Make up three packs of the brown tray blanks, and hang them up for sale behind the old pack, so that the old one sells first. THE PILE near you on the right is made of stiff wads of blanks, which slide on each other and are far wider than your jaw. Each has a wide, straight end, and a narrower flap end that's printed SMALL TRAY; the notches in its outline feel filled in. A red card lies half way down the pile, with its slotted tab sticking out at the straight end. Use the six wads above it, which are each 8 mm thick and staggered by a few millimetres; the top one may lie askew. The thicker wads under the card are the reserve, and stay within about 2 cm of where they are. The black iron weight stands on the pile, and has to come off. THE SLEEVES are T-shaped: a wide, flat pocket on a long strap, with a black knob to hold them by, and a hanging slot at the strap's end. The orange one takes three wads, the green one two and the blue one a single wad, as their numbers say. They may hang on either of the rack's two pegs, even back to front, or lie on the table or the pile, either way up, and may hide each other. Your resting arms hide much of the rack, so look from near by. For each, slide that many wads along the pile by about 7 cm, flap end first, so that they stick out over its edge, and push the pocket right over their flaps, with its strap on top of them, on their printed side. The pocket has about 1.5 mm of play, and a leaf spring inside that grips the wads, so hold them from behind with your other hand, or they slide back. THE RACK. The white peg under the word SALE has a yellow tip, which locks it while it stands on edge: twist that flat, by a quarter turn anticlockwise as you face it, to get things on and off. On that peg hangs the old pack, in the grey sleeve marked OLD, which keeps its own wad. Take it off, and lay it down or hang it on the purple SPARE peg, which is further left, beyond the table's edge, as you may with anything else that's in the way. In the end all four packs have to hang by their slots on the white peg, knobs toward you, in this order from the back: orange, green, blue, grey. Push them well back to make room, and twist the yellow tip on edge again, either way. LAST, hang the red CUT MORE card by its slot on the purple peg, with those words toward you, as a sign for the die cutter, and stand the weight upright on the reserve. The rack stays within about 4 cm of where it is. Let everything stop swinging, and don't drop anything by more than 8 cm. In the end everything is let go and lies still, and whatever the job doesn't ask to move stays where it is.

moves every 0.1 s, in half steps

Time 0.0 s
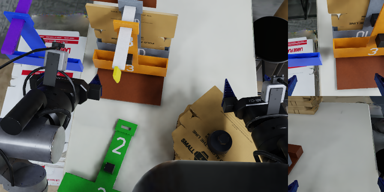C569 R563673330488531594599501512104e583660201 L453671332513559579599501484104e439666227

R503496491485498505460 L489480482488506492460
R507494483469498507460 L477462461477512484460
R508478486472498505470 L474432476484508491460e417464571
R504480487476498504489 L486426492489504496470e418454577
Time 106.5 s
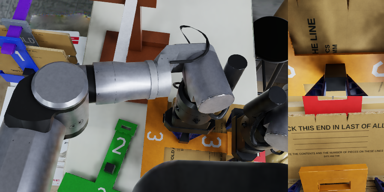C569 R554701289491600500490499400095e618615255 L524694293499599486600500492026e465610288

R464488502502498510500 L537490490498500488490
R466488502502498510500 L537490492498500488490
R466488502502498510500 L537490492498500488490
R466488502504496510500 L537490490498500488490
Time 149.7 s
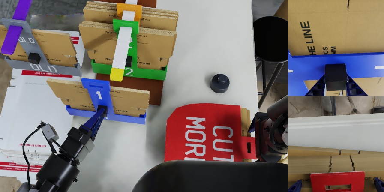C569 R574709289500600500491500400095e622614247 L470691312547503588501400503026e416653198

L551494491
L539496491
L533496492
L527496493
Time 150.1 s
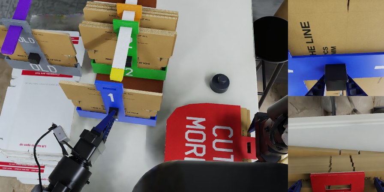C569 R574709289500600500491500400095e622614247 L477691311547503588501400503026e420655197

L521496494
L513496502
L510496508
L510494512
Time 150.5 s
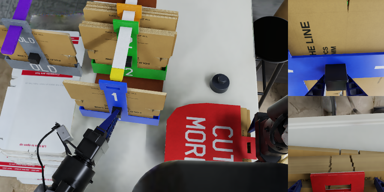C569 R574709289500600500491500400095e622614247 L479690312547503588501400503026e421656197

L508498513
L508498511
L508498509
L507498503
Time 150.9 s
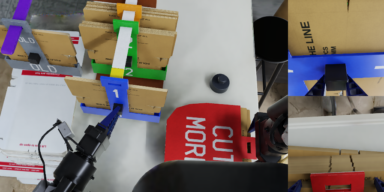C569 R574709289500600500491500400095e622614247 L480690314547503588501400503026e421657199

L506498501
L504498499
L504498499
L504496499
L504496499
L504496499
L504496499
L502496500
hold
